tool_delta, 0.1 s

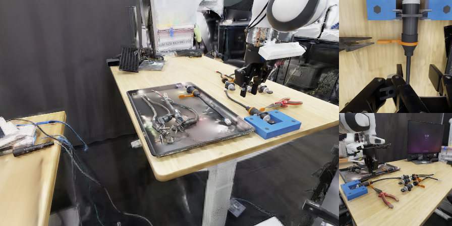R 276 269 627, -1 100 4, -93 0 -36, 44. Camera 346, -1 48 88, 100 3 0

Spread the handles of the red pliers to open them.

R506496498500501498499
